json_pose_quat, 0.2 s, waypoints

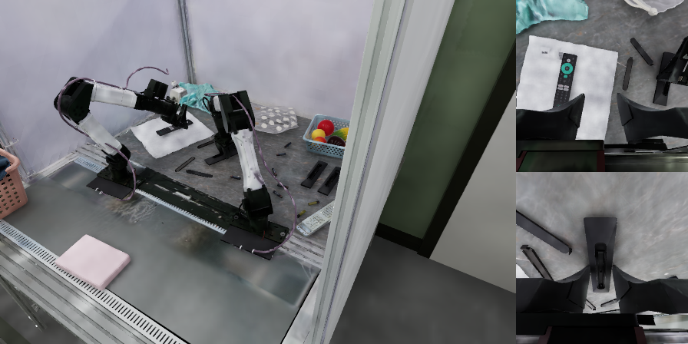R 315 6 17, 22 -12 -97, -49 -87 0, 44. L 320 231 107, 76 -21 -61, -26 -96 0, 70. Camera -712 -644 902, 70 33 -64, 43 -90 0
{"right": {"position": [0.315, 0.006, 0.017], "rotation": [0.033, 0.959, -0.251, 0.124], "gripper": 0.044}, "left": {"position": [0.320, 0.231, 0.107], "rotation": [0.057, 0.890, -0.120, 0.436], "gripper": 0.070}}

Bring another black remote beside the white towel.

{"right": {"rotation": [0.033, 0.959, -0.251, 0.125], "gripper": 0.058}}
